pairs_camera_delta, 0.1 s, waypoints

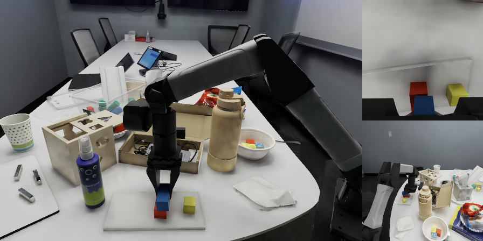R -42 176 545, 1 96 29, 100 1 -7, 25. Camera 458, 3 -90 -44

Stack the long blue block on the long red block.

position x=-7 y=-3 z=+0 rotation rx=-0.7 ry=-1.1 rz=+1.0 grip=-7
